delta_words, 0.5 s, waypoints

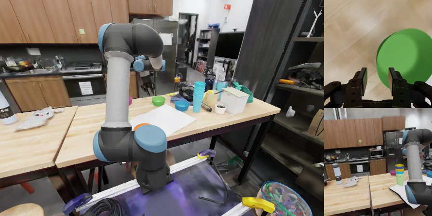R -97 427 1048, 24 97 -7, 93 -25 -27, 30. Camera 520, 0 48 88, 100 0 0

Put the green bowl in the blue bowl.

R right 10 down 40 tipaway 0 close 1
